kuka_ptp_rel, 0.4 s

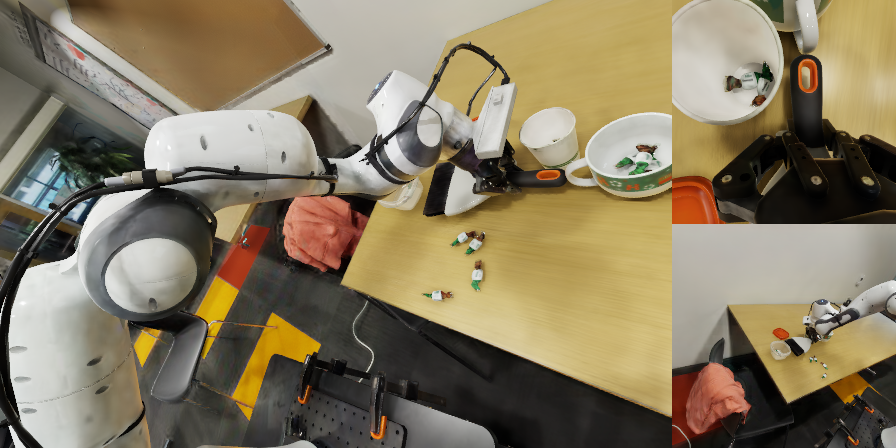R joints -23 55 0 -88 -32 145 -79, 634 -314 44, -2 -31 -95, -99 15 -3, 36. Camera 214 -519 636, 38 71 -59, 25 -69 -67

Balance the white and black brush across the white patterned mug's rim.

PTP_REL {A1 0.37, A2 -0.14, A3 -0.28, A4 -0.11, A5 -0.25, A6 -0.09, A7 0.54}
GRIP(0.5)
